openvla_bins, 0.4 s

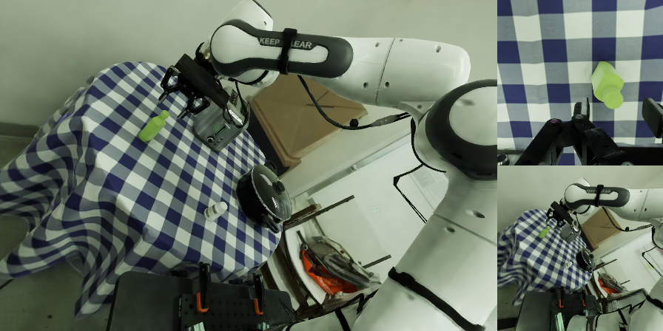R -217 -160 675, -72 54 44, -69 -59 -42, 58. Camera 516, 73 -52 -45

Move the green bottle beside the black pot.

121 133 133 128 128 128 169
